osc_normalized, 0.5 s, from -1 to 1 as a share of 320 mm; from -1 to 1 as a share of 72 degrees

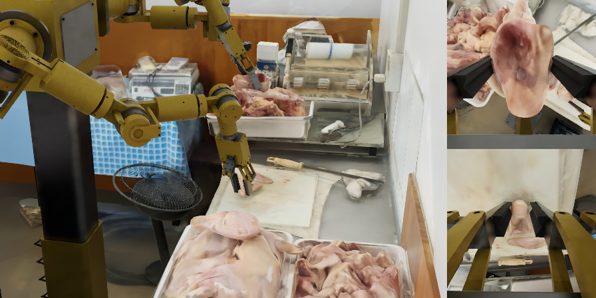R 506 45 34, 12 35 -93, -95 32 0, 29. L 494 315 290, 39 26 -88, 51 -86 -3, 80. Camera 779 -1714 940, -17 90 -40, 98 19 0

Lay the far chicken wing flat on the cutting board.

[-0.009, 0.010, -0.004, 0.000, 0.004, -0.007, -0.24, -0.052, 0.392, -0.041, -0.007, 0.007, 0.336, 0.11]
